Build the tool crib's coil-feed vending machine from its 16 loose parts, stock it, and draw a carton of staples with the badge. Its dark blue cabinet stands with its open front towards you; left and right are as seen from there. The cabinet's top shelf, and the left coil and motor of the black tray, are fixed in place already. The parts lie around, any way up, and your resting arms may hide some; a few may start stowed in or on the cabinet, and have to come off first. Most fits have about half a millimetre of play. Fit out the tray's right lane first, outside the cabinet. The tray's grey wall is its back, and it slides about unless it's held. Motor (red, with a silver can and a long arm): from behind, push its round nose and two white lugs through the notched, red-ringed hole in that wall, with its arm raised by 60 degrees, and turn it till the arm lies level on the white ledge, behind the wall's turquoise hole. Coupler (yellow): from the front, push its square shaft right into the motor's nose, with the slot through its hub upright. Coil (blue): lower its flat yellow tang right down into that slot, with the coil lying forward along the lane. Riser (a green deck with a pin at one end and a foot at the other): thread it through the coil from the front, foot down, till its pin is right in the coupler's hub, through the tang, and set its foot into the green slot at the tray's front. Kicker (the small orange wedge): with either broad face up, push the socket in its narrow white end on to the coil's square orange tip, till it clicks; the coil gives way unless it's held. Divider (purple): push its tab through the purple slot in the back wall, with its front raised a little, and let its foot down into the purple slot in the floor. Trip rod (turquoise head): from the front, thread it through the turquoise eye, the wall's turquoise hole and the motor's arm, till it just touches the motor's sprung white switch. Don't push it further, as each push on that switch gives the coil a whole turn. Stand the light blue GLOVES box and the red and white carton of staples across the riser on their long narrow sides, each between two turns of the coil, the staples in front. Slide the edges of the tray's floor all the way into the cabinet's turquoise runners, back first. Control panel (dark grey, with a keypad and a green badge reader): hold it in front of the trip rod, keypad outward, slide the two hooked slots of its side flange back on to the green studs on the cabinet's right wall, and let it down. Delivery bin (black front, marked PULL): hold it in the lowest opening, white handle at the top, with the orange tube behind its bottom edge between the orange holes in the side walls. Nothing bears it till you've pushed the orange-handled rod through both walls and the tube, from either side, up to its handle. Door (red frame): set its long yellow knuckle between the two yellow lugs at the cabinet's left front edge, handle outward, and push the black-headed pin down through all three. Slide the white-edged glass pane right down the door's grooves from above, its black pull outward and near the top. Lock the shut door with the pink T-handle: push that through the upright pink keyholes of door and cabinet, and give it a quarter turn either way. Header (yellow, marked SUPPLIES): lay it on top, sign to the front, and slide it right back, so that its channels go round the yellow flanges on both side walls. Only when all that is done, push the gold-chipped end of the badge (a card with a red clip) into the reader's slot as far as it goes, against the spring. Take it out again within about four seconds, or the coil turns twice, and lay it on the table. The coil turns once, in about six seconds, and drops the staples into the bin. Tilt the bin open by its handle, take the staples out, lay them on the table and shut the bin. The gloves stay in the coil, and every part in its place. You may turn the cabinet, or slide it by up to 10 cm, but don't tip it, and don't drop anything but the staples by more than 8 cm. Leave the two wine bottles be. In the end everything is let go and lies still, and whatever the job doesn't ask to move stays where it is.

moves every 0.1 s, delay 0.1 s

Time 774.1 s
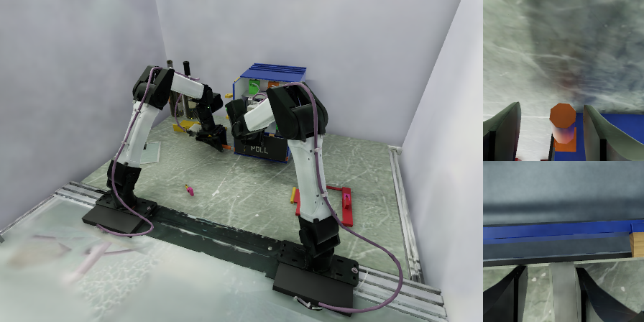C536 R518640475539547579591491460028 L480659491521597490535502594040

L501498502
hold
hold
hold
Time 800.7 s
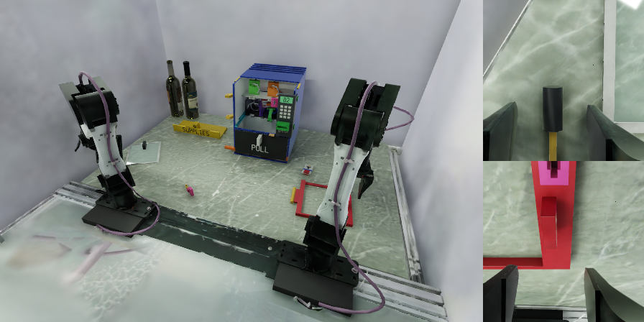C536 R587649407500600498596500471041 L373659469485569571598502518044

L498496505
L498496505
L498496505
L498496504
L498497503
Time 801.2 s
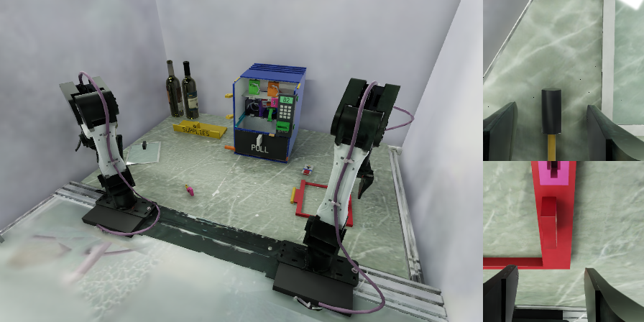C536 R587649407500600498596500471041 L373659470485569571598503518044

L498497503
L498497503
L499498502
L499497502
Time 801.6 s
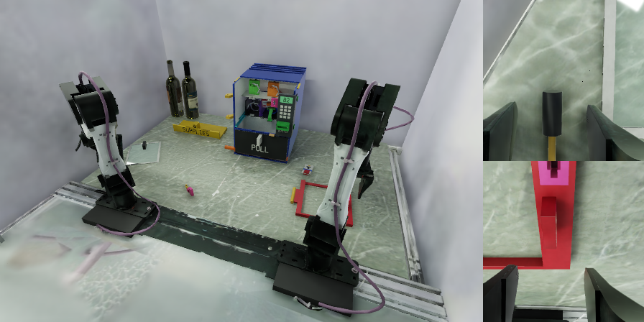C536 R587649407500600498596500471041 L373658470484568571598503519044

L499497502
L499497502
L499498501
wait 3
L500500500500500500460
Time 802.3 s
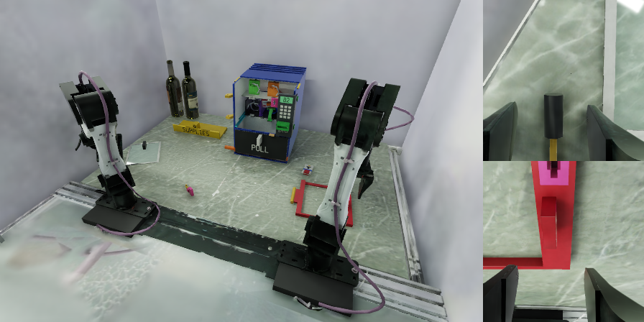C536 R587649407500600498596500471041 L372658470484568572598503519044

L500500500501500500460
L500500500500500500468
L500500500500500500489
L500500500500500500489
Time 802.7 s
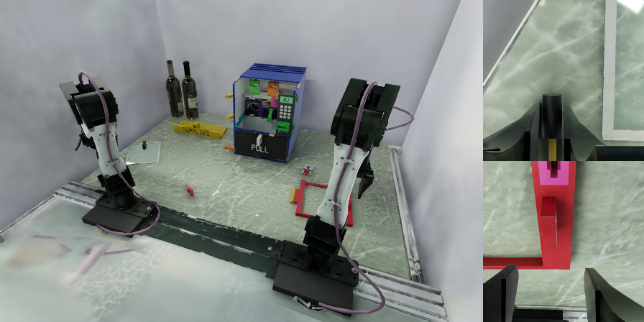C536 R587649407500600498596500471041 L372658470484568572598503519012

L500500500500500500489
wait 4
L500487500
L500475500
L514477495500494499490
L530487487500488497490
L538505480497486494490
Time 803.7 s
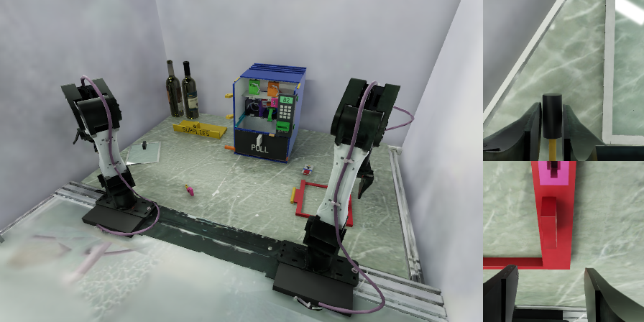C536 R587649407500600498596500471041 L372649473481563575598505520012

L541518471493481491490
L538524468491477490490
L535523468492476491490
L534521467493474493490
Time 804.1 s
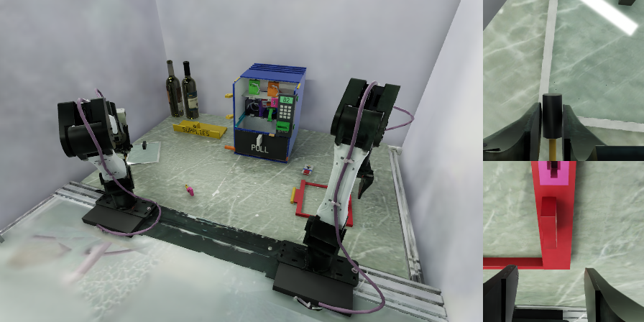C536 R587649407500600498596500471041 L387647471478563575596500528012

L529521465492471494490
L526521466492472495490
L518521466492472497490
L508516471494472499490
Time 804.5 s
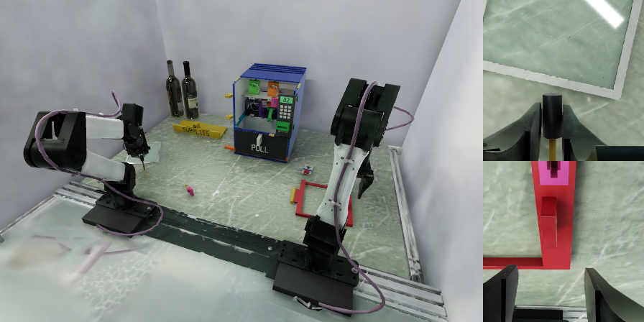C536 R587649407500600498596500471041 L403650466474567569591494540012

L503510477496474501490
L501504483499478502490
L494502486499482503490
L489505489500486504490
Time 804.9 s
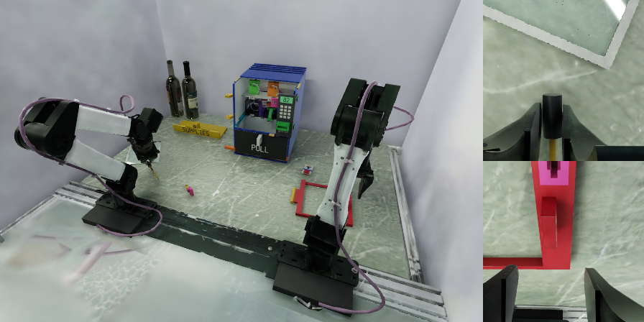C536 R587649407500600498596500471041 L409653461465571562583493555012

L486508491499490505490
L487511491498493505490
L488513491498496506490
L489515492498497506490
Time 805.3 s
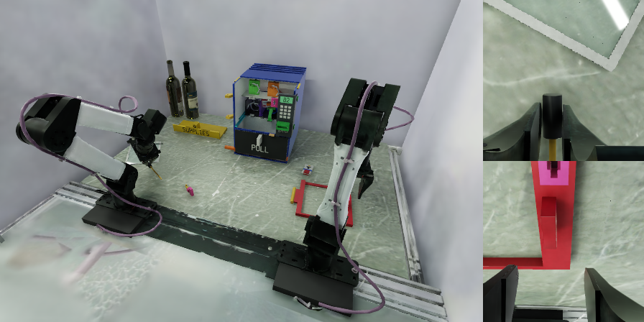C536 R587649407500600498596500471041 L408653461461570560578491561012

L488517491497497506490
L489516491497497506490
L489512491498498505490
L489510491498498505490
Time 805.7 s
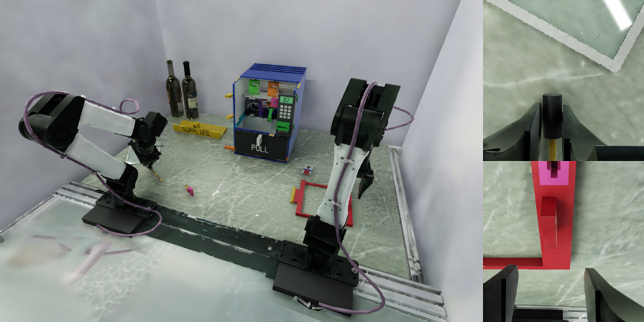C536 R587649407500600498596500471041 L408656461461570559578491562012

L489508491498498505490
L489507491498498506490
L489507491498498506490
L488508490497498506490
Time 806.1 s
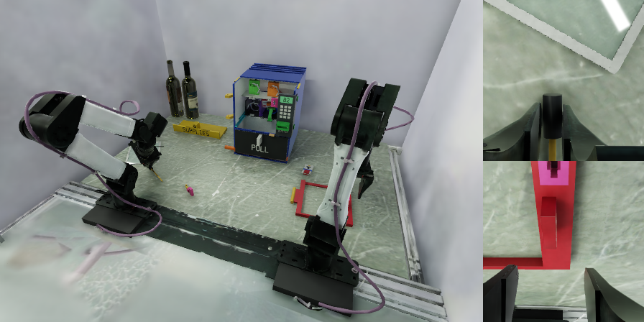C536 R587649407500600498596500471041 L408656461461570560578491562012

L490507491497498505490
L493504494498499504490
L495502496499499503490
L497502497
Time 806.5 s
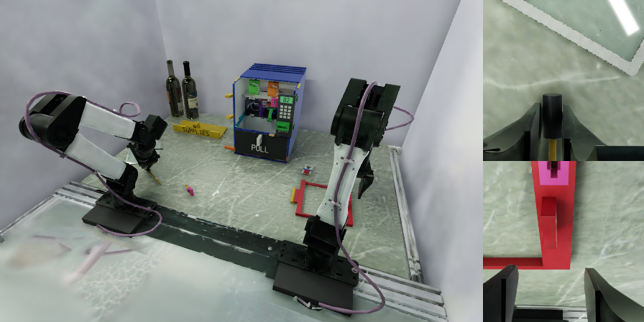C536 R587649407500600498596500471041 L406658459457569558577494563012

L498502497
L500501498
hold
hold
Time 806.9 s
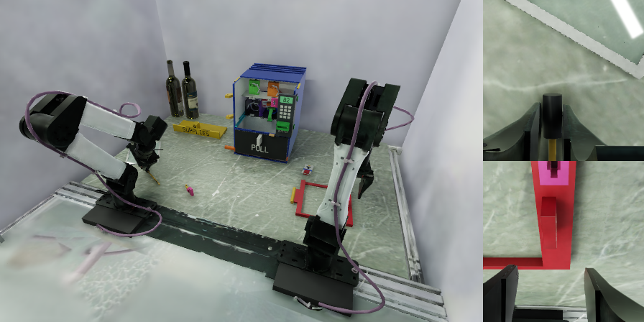C536 R587649407500600498596500471041 L406658459456569558577496564012

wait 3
L500504499
L500507499
L500507499
L500500500
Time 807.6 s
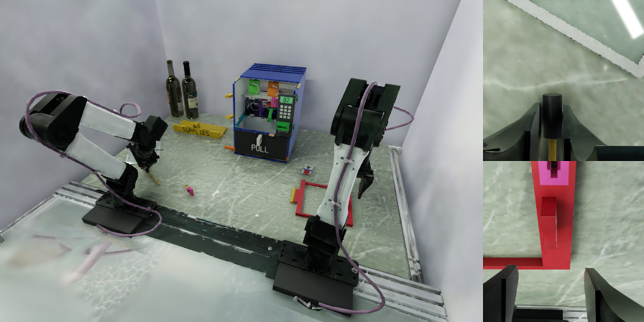C536 R587649407500600498596500471041 L405658459456568558577496564012

L500500500500500500490
L500500499
hold
L500500499499500500516
L500500499499500500516
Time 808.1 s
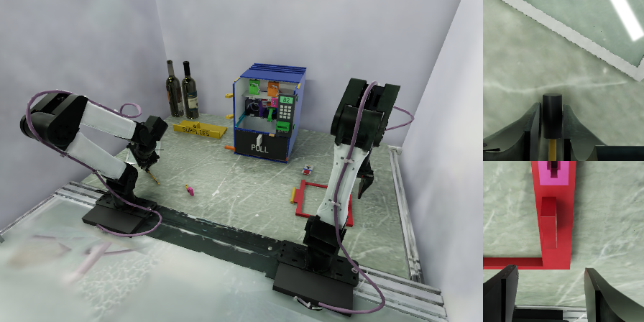C536 R587649407500600498596500471041 L405658459455568558577496564012

L500500499499500500514
hold
L502499502
L502498502
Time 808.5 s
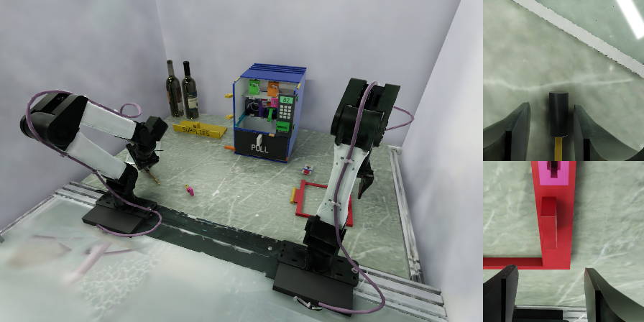C536 R587649407500600498596500471041 L405658458455569557577498564027

L502498502
L502498503
L502498503
L501498503
L501498503
L501498503
L501498503
L501498503
L501498503
L501498503
L501498502
L501499502
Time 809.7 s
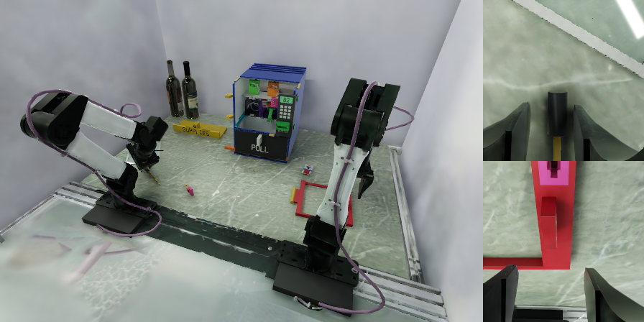C536 R587649407500600498596500471041 L405658458455569557577497564027

L501499501
hold
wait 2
L505491494
L510482488
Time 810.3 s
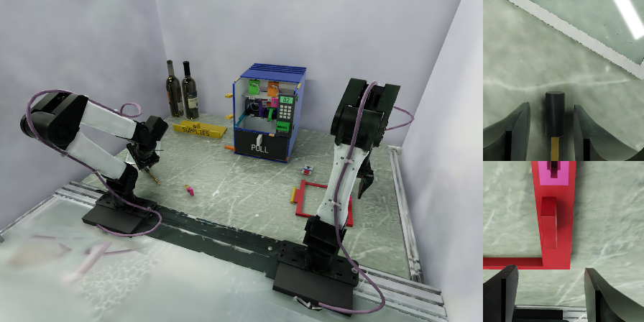C536 R587649407500600498596500471041 L405658459455568557577497564027

L512477483499500499500
L507479478495498499500
L494491479487496497500
L487501484480497494500
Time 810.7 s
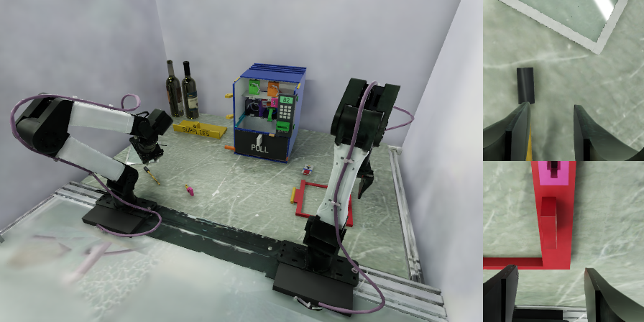C536 R587649407500600498596500471041 L412650458461569561579490561027

L486507489475498490500
L490509492472502487500
L498510493471506484518
L502510493471508482518
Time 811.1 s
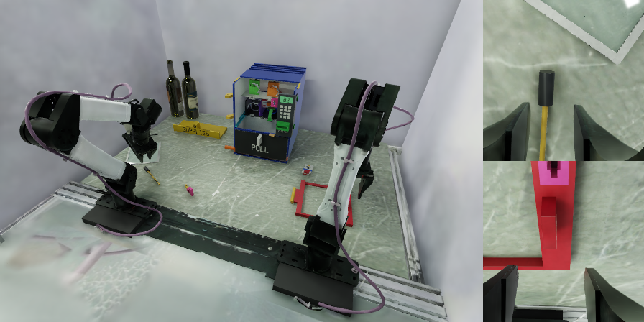C536 R587649407500600498596500471041 L407648459464581546572493569029

L503509491472509480513
L504507491473509479500
L504506491473508479500
L505505490473508479500
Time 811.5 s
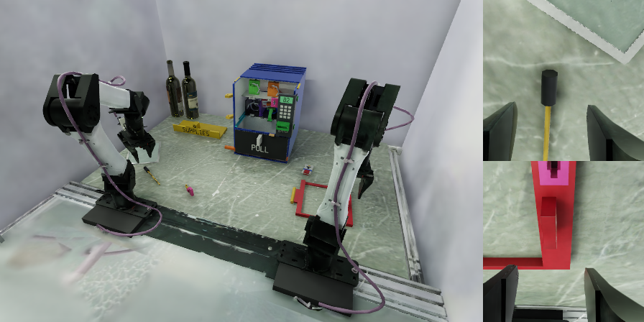C536 R587649407500600498596500471041 L404650461480595526573497569045

L506504489473507479500
L505503487473506478500
L506502484479505483500
L506501483478504483500
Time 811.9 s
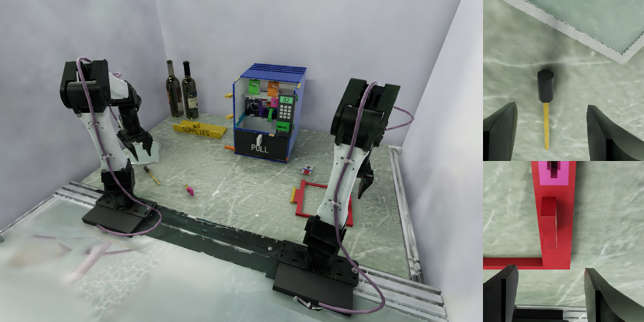C536 R587649407500600498596500471041 L403651465497600506575499567045

L507498483477503482500
L506498485480502484500
L506499484485501488500
L509497479489502492500
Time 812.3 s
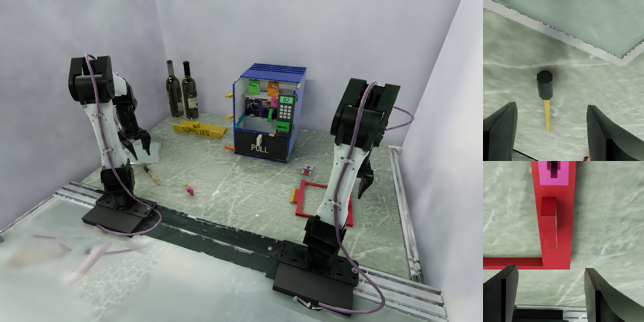C536 R587649407500600498596500471041 L402652466508599492576499566045

L509495481492501494500
L507496483493501495500
L507496485493501495500
L506497486494500496500
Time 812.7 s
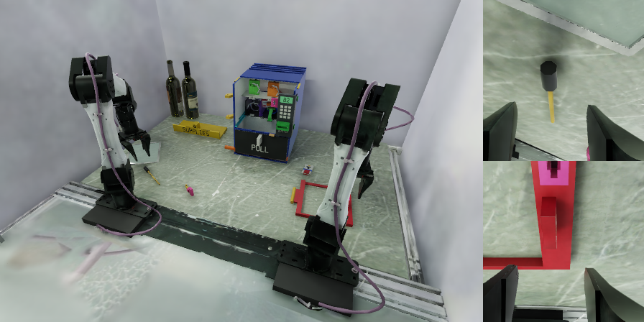C536 R587649407500600498596500471041 L403651464511599488576499565045

L504498490495500497500
L502499494497500498500
L500500497
hold
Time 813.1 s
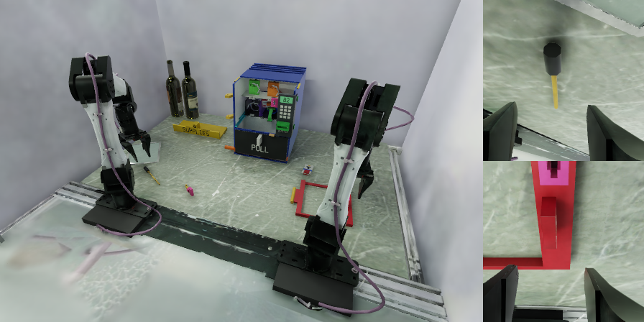C536 R587649407500600498596500471041 L404650461514598484577500564045

L499502500
L499502501
L500502501
hold
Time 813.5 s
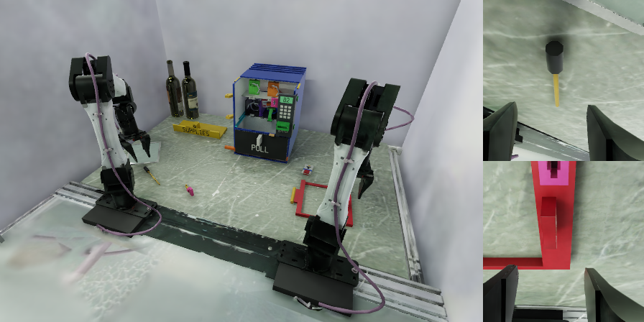C536 R587649407500600498596500471041 L404651461514598483577500564045

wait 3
L499510502
L499517503500499499500
L498522503
L499518500
L500516498
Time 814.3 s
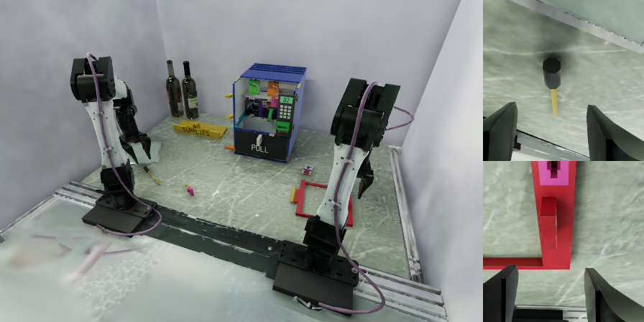C536 R587649407500600498596500471041 L404654462515597482576500565045

L502514498
L502514497
L502511497
L503511498
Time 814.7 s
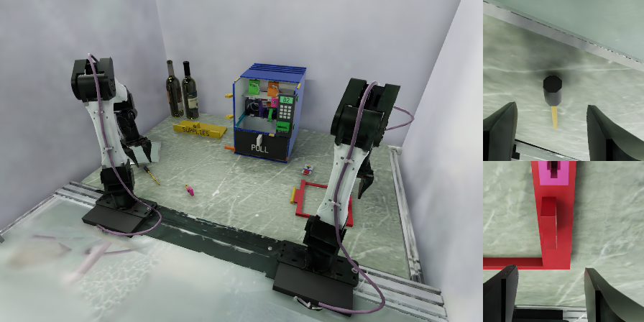C536 R587649407500600498596500471041 L404658461515597483576500565045

L503511498
L503513496
L504513495
L503510496
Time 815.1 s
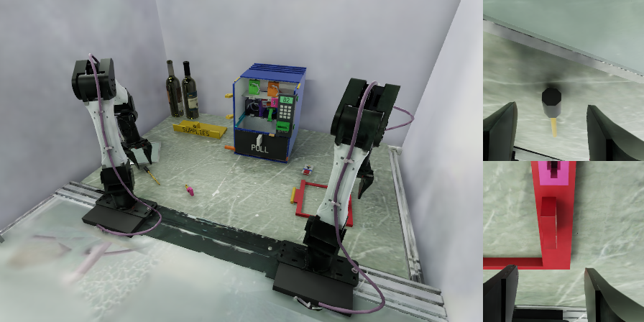C536 R587649407500600498596500471041 L404660461515597483576500565045

L503506497
L503504498
L503503497
L503503497
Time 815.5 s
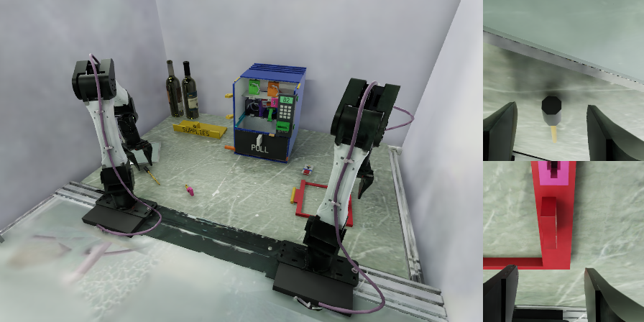C536 R587649407500600498596500471041 L404661461515598484576499565045

L503503497
L503503497
L502502498
hold
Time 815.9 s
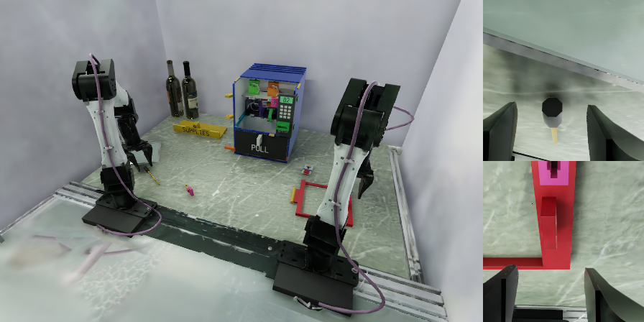C536 R587649407500600498596500471041 L404662461515597483576499565045

hold
hold
L500500500500500500460
L500500500500500500460
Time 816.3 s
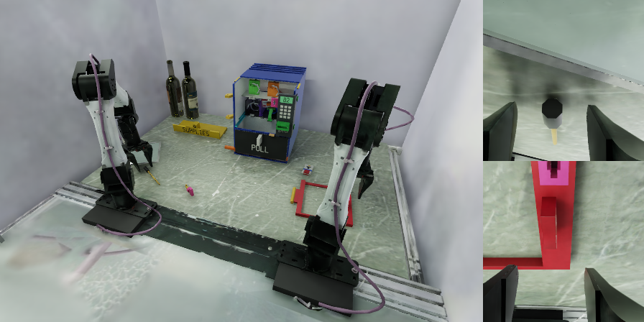C536 R587649407500600498596500471041 L404662461516597483576499565038

L500500500500500500468
L500500499500500500489
L500500500500500500489
L500500500500500500489
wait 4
R500509501501500499500
R499516502
R499522502502500499500
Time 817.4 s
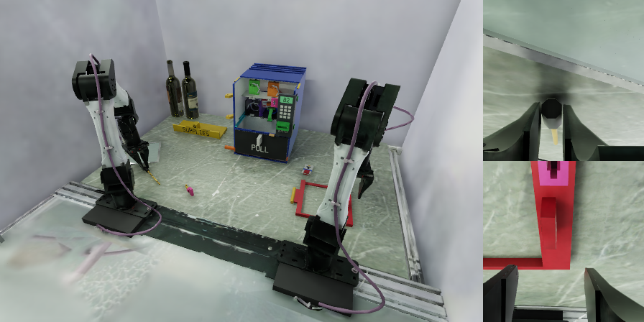C536 R588649407500600498596499471041 L404662461516597483576499565013

R498519500
R498519501
R499517501
R498518500
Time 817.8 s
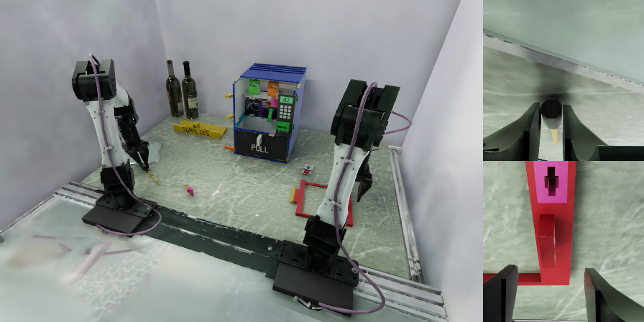C536 R588653408501600500596499471041 L404662461516597483576499565013

R497515498
R497515498
R497515499
R497516498
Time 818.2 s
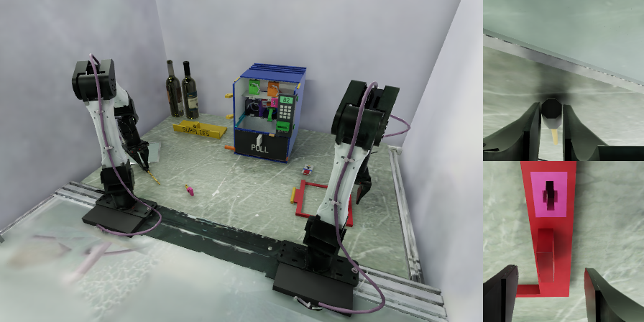C536 R588656408502600501596499471041 L404662461516597483576499565013

R497517498
R497513498
R497510498
R497508498
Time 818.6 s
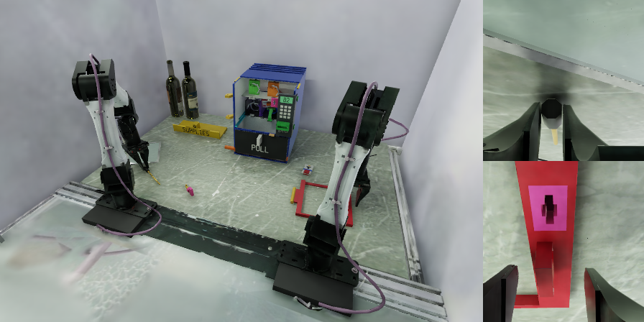C536 R588658408501600500596499471041 L404662461516597483576499565013

R496507497
R496507497
R496507496
R496506497
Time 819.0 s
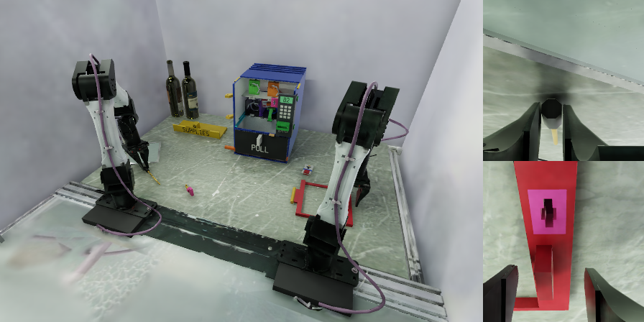C536 R588659408502600501596499471041 L404662461516597483576499565013

R497504498
R498502500
hold
hold
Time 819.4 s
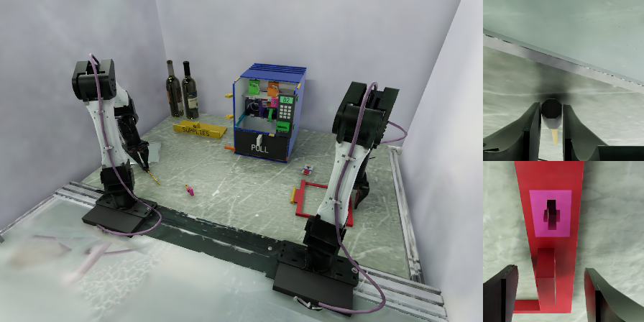C536 R587660407501600499596499471041 L404662461516597483576499565013

hold
hold
R500500500500500500460
R500500500500500500460
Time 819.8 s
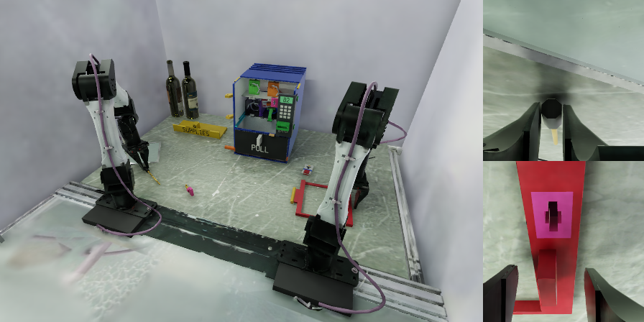C536 R587660407501600500596499471035 L404662461516597483576499565013

R500500500500500500472
R500500500500500500492
R500500500500500500491
R500500500500500500491
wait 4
R500488500 L500487500
R500475500 L500474500
R492469505505500498491 L506461502503502501490
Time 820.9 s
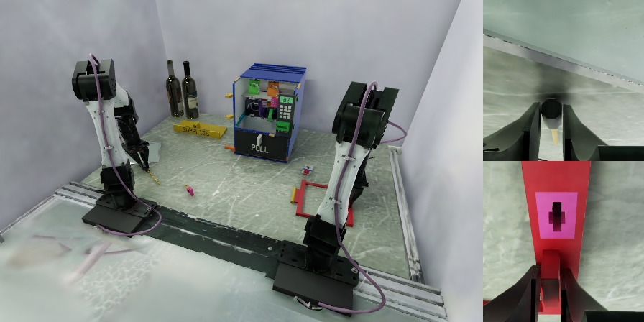C536 R587660407501600499596499471010 L404662460516597483576499565013

R485464512511500496491 L512449506507504501490
R480464518516500494491 L516446508510505502490
R476468518518501495491 L521447506511505502490
R475475517517502496491 L523450504511505502490
